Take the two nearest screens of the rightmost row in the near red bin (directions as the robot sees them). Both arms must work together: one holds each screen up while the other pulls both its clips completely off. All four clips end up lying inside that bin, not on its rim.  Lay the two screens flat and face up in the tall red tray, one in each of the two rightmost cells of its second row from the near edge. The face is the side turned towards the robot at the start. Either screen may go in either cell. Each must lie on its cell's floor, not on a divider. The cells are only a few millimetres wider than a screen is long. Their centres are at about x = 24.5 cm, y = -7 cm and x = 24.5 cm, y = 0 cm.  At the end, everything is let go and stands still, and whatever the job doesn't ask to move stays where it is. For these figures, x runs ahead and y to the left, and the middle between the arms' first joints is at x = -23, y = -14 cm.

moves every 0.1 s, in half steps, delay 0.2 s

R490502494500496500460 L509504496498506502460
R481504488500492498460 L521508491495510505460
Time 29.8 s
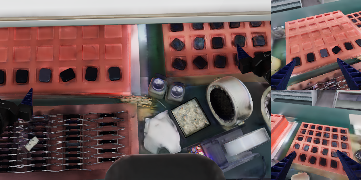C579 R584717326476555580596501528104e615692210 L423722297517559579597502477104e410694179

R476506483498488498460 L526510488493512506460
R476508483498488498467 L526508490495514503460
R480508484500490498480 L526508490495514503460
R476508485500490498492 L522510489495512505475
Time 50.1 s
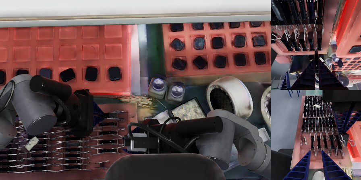C579 R496737261424565497497501600029e604699231 L481743277541591501497500600009e404693233

R501486534501500496500
R500486539499500494500
R498484548501502494500
R494488540501500494500
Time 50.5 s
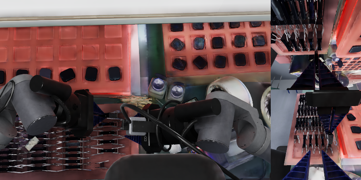C579 R497733270427569498498500600029e601697241 L481743277541591501497500600009e404693233

R490496531501500494500
R489502525
R489510515
R488514509
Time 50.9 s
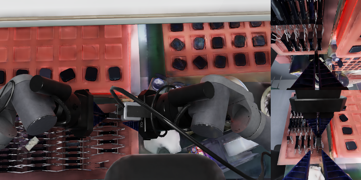C579 R495732276430571499498499600029e597695247 L481743277541591501497500600009e404693233

R488514503
R488514501
R494510499
R494508499
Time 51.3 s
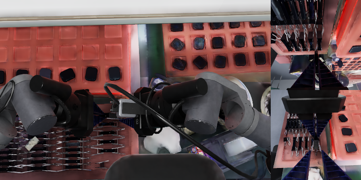C579 R492734277430572499498499600029e595696249 L481743277541591501497500600009e404693233

R494508499
R494508499
R494510499
R492512500
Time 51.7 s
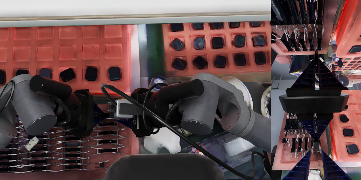C579 R491736277430571499498500600029e594697248 L481743277541591501497500600009e404693233

R494510499
R498506500
R500502500
hold
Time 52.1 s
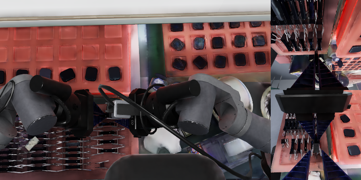C579 R490737277430572499498500600029e593698248 L481743277541591501497500600009e404693233

hold
R500502500500500498471
R500502500500500498471
R500500500500500500485
R500500500500500500488
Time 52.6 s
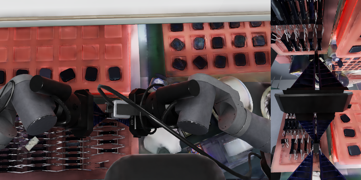C579 R490737277430572499498499600014e593698249 L481743277541591501497500600009e404693233

R500500500500500500488
R500500500500500500488
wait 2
R508494500
R518486500
R524482497
R523486493
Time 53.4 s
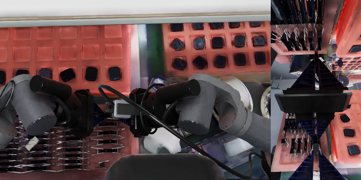C579 R491736277430572499498500600014e594697248 L482742277541591501498500600009e404693233

R515498484498500502490 L498500500518544500492
R509506477499500504490 L498500500537586502492
R506510472499500504490 L500500502543594501492
R504510472501500504490 L502500500543596501492
